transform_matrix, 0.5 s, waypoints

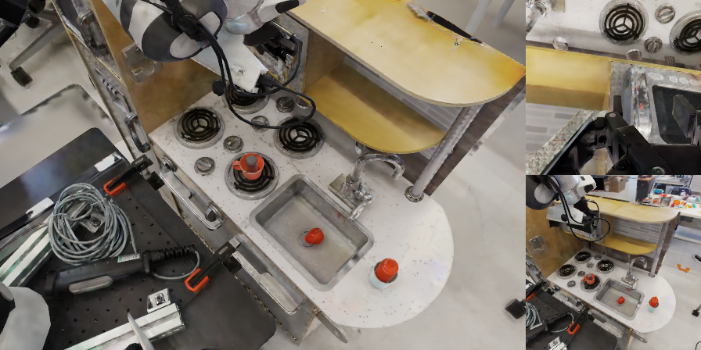R 617 47 365, 43 9 -90, -23 97 -1, 52. Camera 242 -355 897, 33 38 -87, 76 -65 0
matrix: -0.873 -0.231 0.429 0.617 -0.212 0.973 0.091 0.047 -0.438 -0.011 -0.899 0.365; gripper: 0.052

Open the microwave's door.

matrix: -0.872 -0.222 0.436 0.639 -0.199 0.975 0.099 0.052 -0.447 0.000 -0.895 0.350
